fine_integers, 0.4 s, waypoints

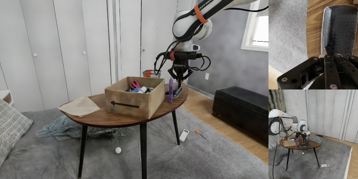R 602 -6 59, -2 -2 -100, 85 53 -2, 0. Camera 32 614 304, 82 -49 -31, -52 -85 -3
60243,-584,5906,-15260,-27385,355,0

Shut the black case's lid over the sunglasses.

60414,-688,4706,-15266,-27459,3,16
